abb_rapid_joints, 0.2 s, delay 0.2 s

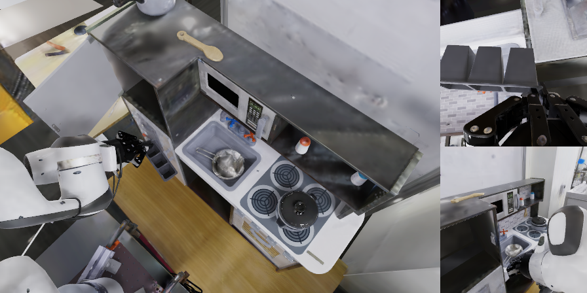R joints -4 -9 36 -156 -106 153 147, 431 202 146, 76 -11 -64, 22 97 9, 8. Camera 272 -244 952, 34 29 -89, 65 -76 0
MoveAbsJ [-3.8,-9.1,36.2,-155.7,-105.8,153.5,146.7], vmax, fine, tool0;
g_MoveTo 8.4;

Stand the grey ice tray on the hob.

MoveAbsJ [-6.0,-13.4,33.3,-159.6,-100.8,152.3,143.3], vmax, fine, tool0;
g_MoveTo 0.0;
